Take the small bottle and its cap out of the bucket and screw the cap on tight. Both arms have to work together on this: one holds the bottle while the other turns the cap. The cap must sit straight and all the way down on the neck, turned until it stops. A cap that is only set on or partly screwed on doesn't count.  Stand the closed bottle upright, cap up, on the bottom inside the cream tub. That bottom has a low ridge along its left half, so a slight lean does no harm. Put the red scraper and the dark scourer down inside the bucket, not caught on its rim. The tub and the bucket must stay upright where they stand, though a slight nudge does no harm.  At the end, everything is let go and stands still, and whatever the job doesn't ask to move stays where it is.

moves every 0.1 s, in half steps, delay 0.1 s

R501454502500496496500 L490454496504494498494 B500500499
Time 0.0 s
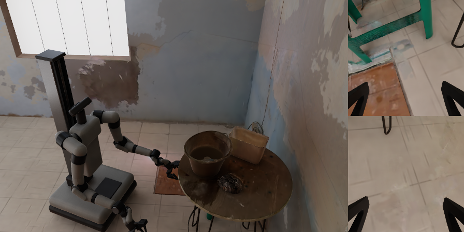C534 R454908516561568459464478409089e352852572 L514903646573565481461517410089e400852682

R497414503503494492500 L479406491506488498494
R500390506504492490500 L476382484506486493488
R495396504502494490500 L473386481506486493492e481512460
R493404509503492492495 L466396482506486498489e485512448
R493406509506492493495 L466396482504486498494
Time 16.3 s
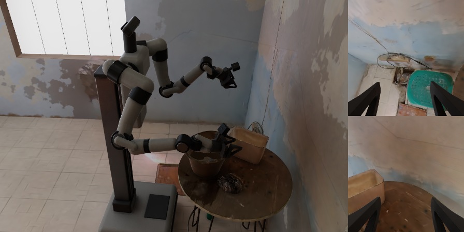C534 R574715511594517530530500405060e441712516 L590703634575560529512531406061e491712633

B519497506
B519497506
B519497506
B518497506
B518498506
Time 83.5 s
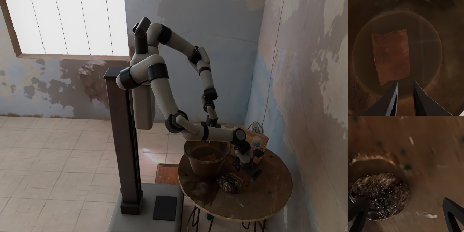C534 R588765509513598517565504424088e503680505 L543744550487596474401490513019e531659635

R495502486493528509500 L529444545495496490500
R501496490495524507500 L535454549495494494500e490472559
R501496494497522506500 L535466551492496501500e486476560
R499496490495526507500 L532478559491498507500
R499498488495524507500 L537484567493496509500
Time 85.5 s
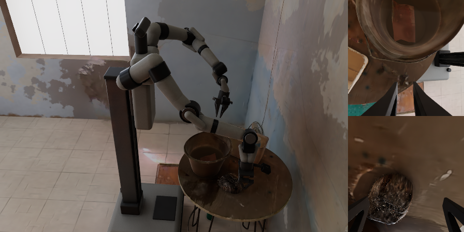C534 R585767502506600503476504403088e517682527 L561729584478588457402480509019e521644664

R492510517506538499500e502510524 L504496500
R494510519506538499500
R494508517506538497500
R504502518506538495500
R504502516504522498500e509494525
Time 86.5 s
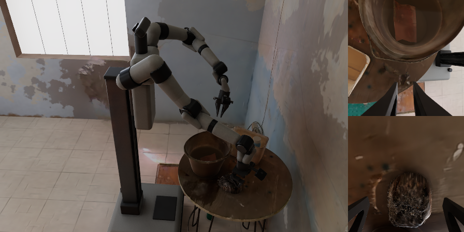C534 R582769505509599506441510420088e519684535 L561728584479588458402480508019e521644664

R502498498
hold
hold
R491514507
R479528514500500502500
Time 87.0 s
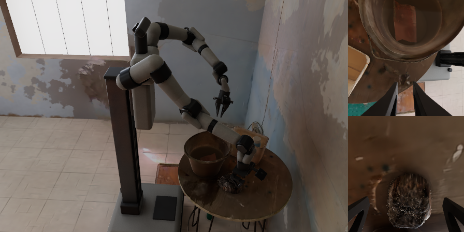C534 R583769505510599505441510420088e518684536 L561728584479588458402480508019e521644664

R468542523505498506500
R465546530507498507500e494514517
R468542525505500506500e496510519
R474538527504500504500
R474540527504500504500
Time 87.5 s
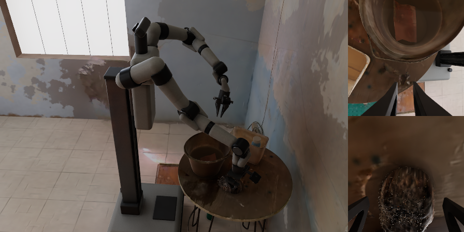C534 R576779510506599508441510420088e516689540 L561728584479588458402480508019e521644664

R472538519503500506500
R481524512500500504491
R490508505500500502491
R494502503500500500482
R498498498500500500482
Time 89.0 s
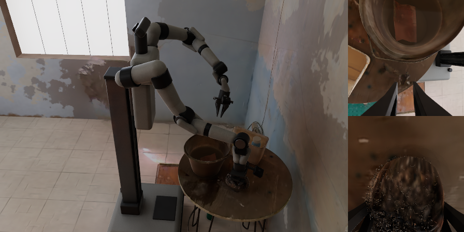C534 R581774510512599508463512408070e511696537 L561728584479588458402480508019e521644664

R506478477497466494490
R510472481497466494490
R512470481497464494490
R516464480497464492490
R519446488497464488490
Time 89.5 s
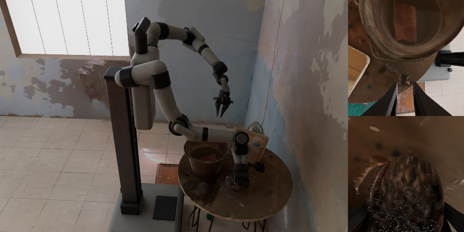C534 R582770507512599510499511401070e504696521 L561728584479588458402480508019e521644664

R514436497499464490490
R509432505499464490490
R506430501497464490490
R507428505497462490490
R507426507499462492490
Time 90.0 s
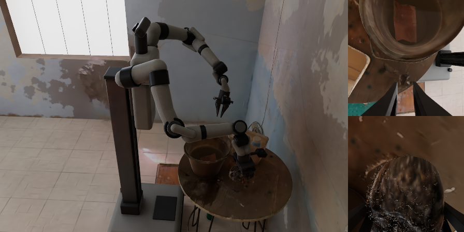C534 R584756509516598513529508405070e499689508 L561728584479588458402480508019e521644664

R509426507499464490490
R509426507497464490490
R486436525499462494490
R468442539502462496490
R452466545504472500490
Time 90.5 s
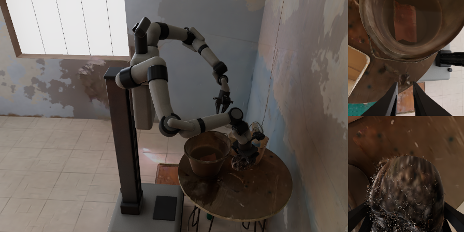C534 R582738516517597519562505422070e494678497 L561728584479588458402480508019e521644664

R444488544504482504490
R438504546505486506490
R456508526503492506490
R458504526502492504490e485488487
R449502535502490504490e481486486
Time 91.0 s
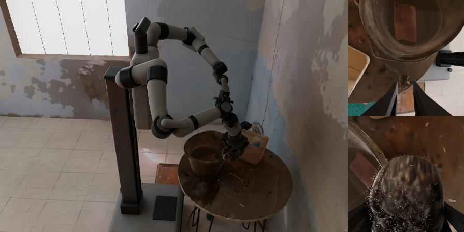C534 R572736525513596524571508430070e488676492 L561728584479588458402480508019e521644664

R440500548503486506490
R461504528503494506490
R460504526502494504490
R451502535502490504490
R444502544504488504490
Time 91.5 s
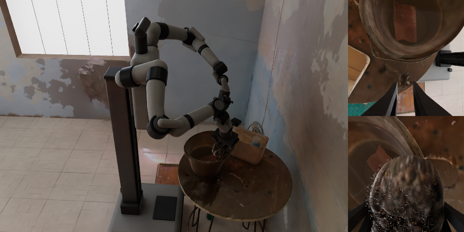C534 R561737534508596527577512437070e484675490 L561728584479588458402480508019e521644664

R462502526502494504490
R466504519500496504490e495484494
R470502521500494504490e497480492
R474496521500494502490
R484492518502496500490
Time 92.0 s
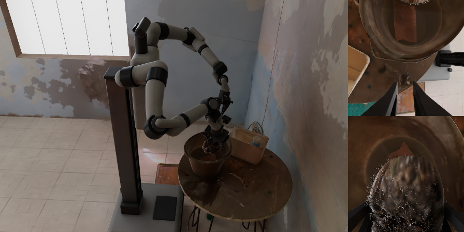C534 R551738543502595530581516443070e482673488 L561728584479588458402480508019e521644664

R483496514502496500490
R481502508e501478494
R485500508500498502490e503472494
R491496507
R496494504500498498490
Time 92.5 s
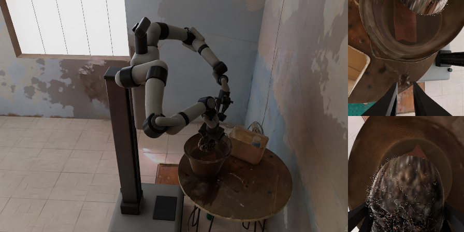C534 R546738546500595531582518446070e481671487 L561728584479588458402480508019e521644664

R493496507
R494498505e506476497
R496500502e508476497
R503496494
R509492493
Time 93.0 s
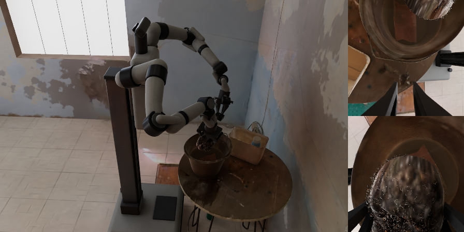C534 R544738548499595532583519447070e482669487 L561728584479588458402480508019e521644664

R508494495
R508494495
R506496497
R504498498
hold
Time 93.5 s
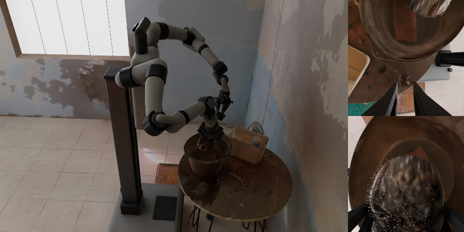C534 R545738547500595532583517446070e482669487 L561728584479588458402480508019e521644664

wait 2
R500528502496500498490
R500558504494502497490
R493568511496502496490
R489570513496504496490
R495572511493504495490e502534518
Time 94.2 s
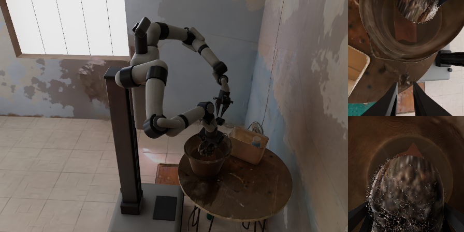C534 R546747547505596527582511444070e482674489 L561728584479588458402480508019e521644664

R491568511494502497490e504530518
R493564511494504497490
R503564510493504493490
R495566513496504496490
R487568511496502498490
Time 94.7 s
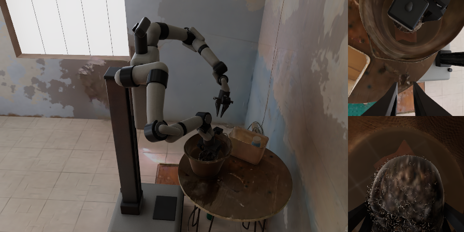C534 R547764547511597520580503440070e482683494 L561728584479588458402480508019e521644664

R493568513496502496490
R493556511
R491542511
R495520507502498502516
R493514507502498502516
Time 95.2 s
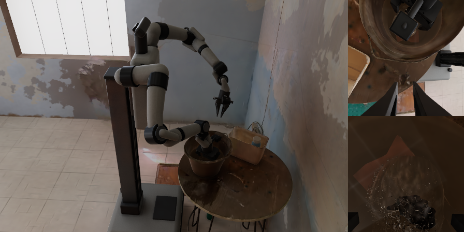C534 R547777548514597517579499439073e481690498 L561728584479588458402480509019e521644664

R490510503500500502511
R490506503
R488506503
R488508503
R488480503
R488452503
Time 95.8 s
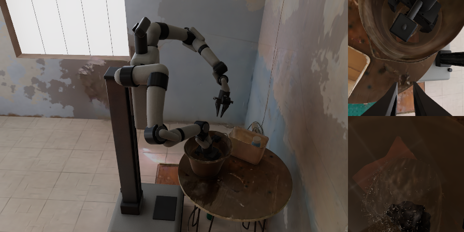C534 R547777548514598517579499439083e481689498 L561728584479588458402480509019e521644664

R494420503505496506500
R501406494507494505500
R505392489509492507500
R499390490509490511500
R501388488511490513500
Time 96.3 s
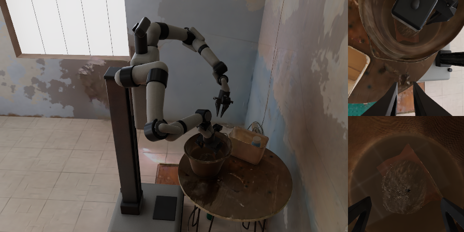C534 R546756549509597524582507443083e482678492 L561728584479588458402480508019e521644664

R505388485511490511500
R503408453507492505500
R501426428504492500500e467388467
R496454414502494498500e459398474
R496470418
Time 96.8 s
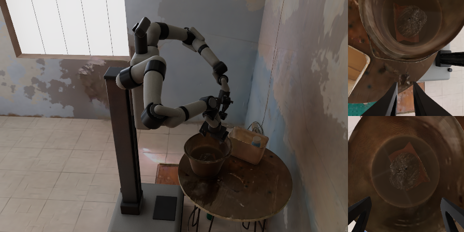C534 R549732539504595532586513451083e480657485 L561728584479588458402480508019e521644664

R493484430500500500500
R494488456
R493490465500498500500
R493492471
R495492466
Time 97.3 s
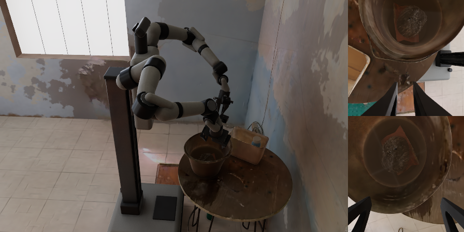C534 R548728525505595532588511453083e473644482 L561728584479588458402480508019e521644664

R495494470500500500500
R496494480
R494496484
R495496486
R495496486502500502500
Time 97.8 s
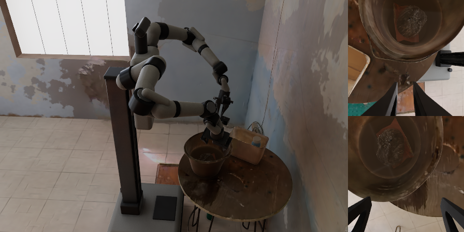C534 R549727520506595531588510453083e471640482 L561728584479588458402480508019e521644664

R495496488
R495496488502498502500
R495498494
R496500496
R494502501
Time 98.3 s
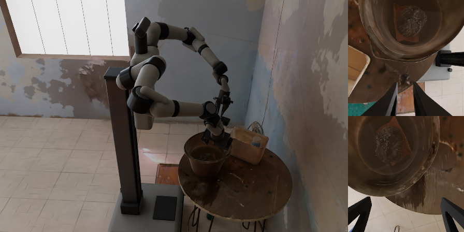C534 R549725517506595532588509454083e469638482 L561728584479588458402480508019e521644664

R494502501
R494502501
R494502503
R496502500
R496502500
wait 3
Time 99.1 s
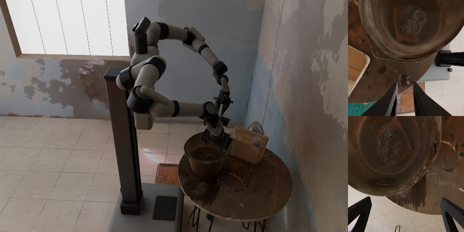C534 R548726517506595532588510454083e469638482 L561728584479588458402480508019e521644664

hold
hold
hold
hold
hold
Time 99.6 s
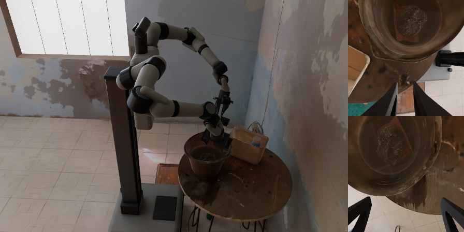C534 R548726517506594532588510454083e469638482 L561728584479588458402480508019e521644664

hold
hold
hold
hold
hold
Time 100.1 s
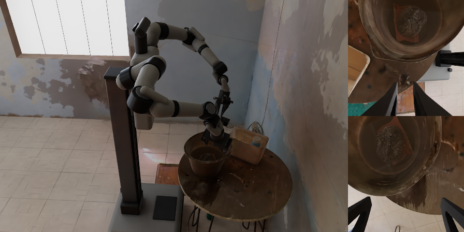C534 R548726517506594532588510454083e469638482 L561728584479588458402480508019e521644664

done
